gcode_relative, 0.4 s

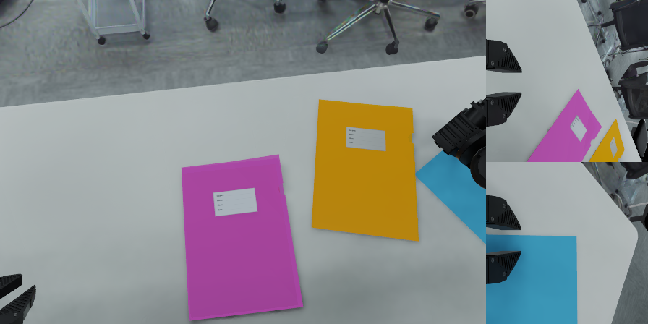R 491 -541 35, 33 -56 -76, -86 -51 0, 29. L 243 358 159, 60 -51 -62, -65 -76 0, 27. Camera 165 12 770, 39 -4 -92, -11 -99 0

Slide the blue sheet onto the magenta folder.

T1 G91 G1 X-0.9 Y0.8 Z-4.2 A0.0 B0.0 C0.0 S29.4
T2 G91 G1 X0.0 Y0.0 Z0.0 A0.0 B0.0 C0.0 S27.7
